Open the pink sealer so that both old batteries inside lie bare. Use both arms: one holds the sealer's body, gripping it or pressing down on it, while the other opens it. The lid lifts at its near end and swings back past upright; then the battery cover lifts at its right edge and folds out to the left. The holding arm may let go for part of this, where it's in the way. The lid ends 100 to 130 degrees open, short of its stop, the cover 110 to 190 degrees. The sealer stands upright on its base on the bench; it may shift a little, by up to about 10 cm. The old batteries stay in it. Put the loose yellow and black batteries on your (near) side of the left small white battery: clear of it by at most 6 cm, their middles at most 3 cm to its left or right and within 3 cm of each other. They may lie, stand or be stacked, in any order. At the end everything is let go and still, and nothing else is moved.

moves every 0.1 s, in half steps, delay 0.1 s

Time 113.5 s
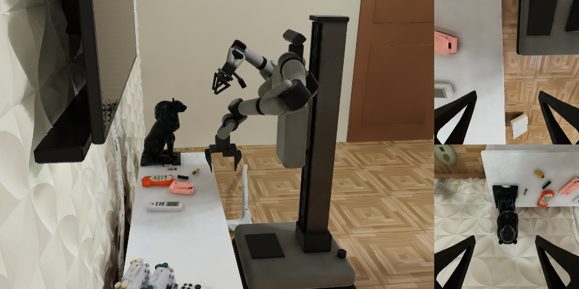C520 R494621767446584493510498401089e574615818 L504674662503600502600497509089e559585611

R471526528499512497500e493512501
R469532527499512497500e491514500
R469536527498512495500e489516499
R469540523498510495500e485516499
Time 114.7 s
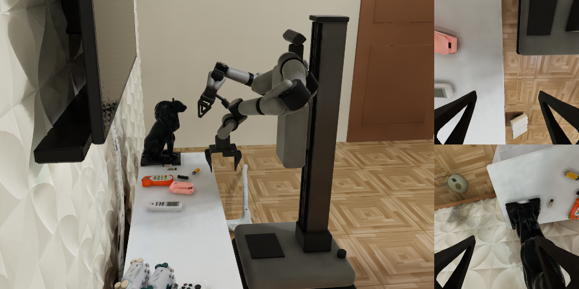C520 R478655777463593500488495401089e565627816 L504674662503600502600497509089e559585611

R478546463499496497500e472520489
R480540455499494497500e470520488
R484538446501492498500e469518485
R486532442502490501500e469516485
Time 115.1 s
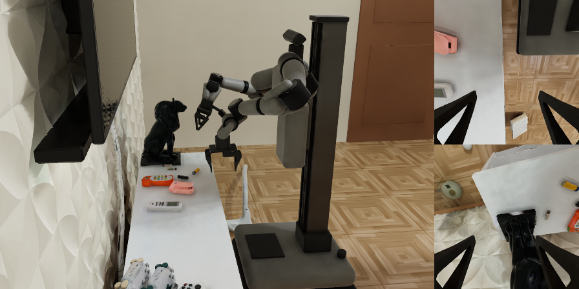C520 R476666769468595498491495401089e560631813 L504674662503600502600497509089e559585611

R489526437501488503500e470514483
R491520431501486503500e469514482
R495516428501486503500e469512482
R497510429502486505500e469508482
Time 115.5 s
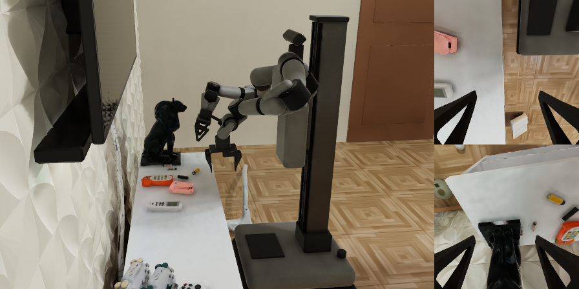C520 R476675753471596496501496400089e554635809 L504674662503600502600497509089e559585611

R498506432502484505500e470506483
R501502434501484507500e473506482
R501500438501486507500e475504483
R505498440501486507500e476502486
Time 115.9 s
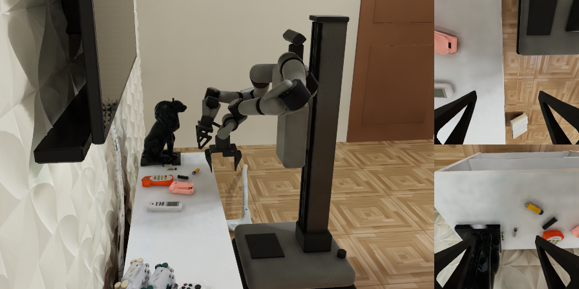C520 R478678740470595494512498401089e549636806 L504674662503600502600497509089e559585611

R505494444501486507500e478500487
R505492453501488507500e481500489
R504492460501490507500e485500490
R501492470499492506500e488498492
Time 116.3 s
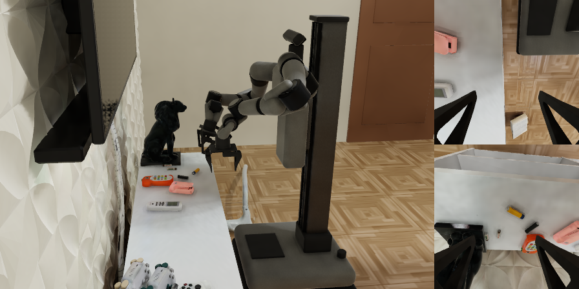C520 R481679731469595492519499402089e546637804 L504674662503600502600497509089e559585611

R500490478499494506500e491498496
R497492488500496504500e493498496
R497492492e495498497
R494494499
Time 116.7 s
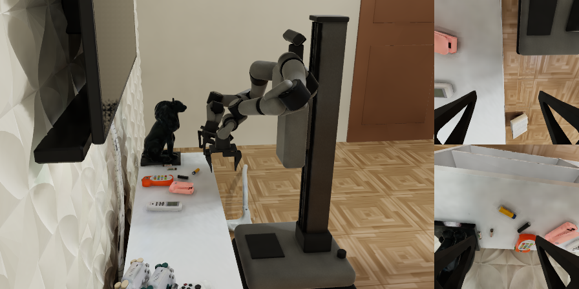C520 R482678727467594491523498403089e544637802 L504674662503600502600497509089e559585611

R495496502
R496496500
R497496501
R497498501
hold
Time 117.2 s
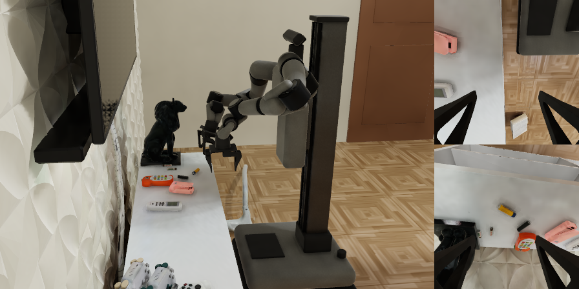C520 R481678727467594491523499403089e544637802 L504674662503600502600497509089e559585611

hold
R496506498500506500500
R493512496499514497500
R486528491500534491500e487500489
R479544492502548487500e485506481
R471546495502554487491
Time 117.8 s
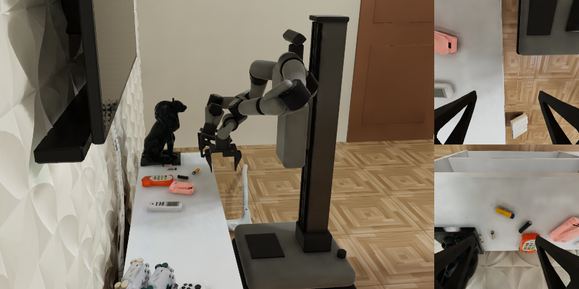C520 R480683724470595497503498400089e543639799 L504674662503600502600497509089e559585611

R467544490500558487491
R481546484500550487493e485522462
R489544486499542488500e480508472
R484522497501528494500
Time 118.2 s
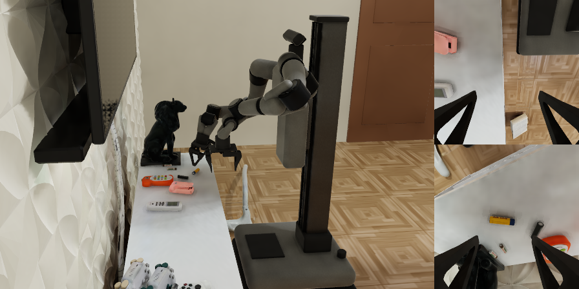C520 R476692721479598506468499405077e540644792 L504674662503600502600497509089e559585611

R482512500500520496500
R495506497501510498500e487488500
R500506504e488484507
R499502506
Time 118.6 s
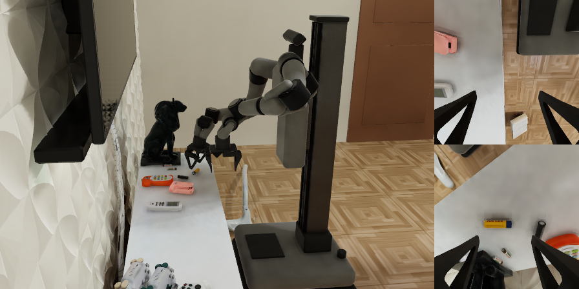C520 R473693720481598507460499409077e538644790 L504674662503600502600497509089e559585611

R496502507
R497502505
R497502505
R498502504
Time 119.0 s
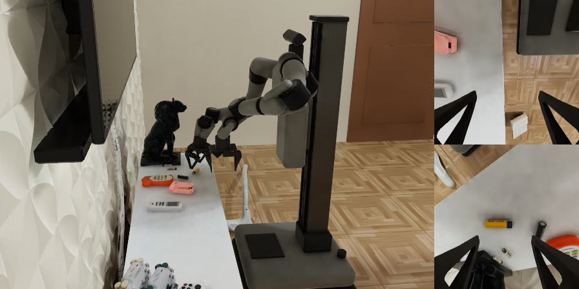C520 R473693721481598508460499409077e538643791 L504674662503600502600497509089e559585611

hold
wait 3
R505514509
R508522515
R509522518501502498500e494474522
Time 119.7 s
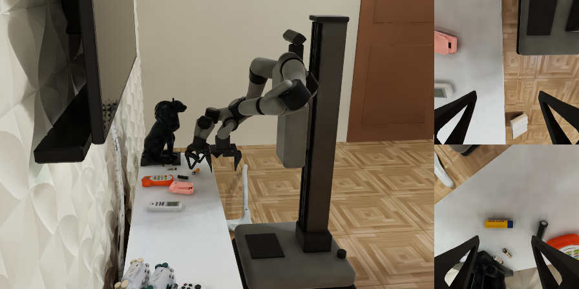C520 R473694722481598507459499409077e538642792 L504674662503600502600497509089e559585611

R505520509e485468517
R497514505
R496514503
R501514498
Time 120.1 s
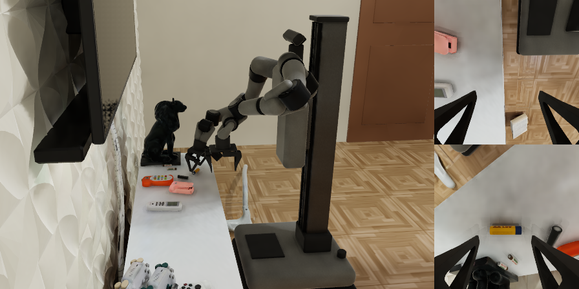C520 R473698725481598508457499410077e537638794 L504674662503600502600497509089e559585611

R504514497e485480504
R504514497e482474505
R496508503
R493506505
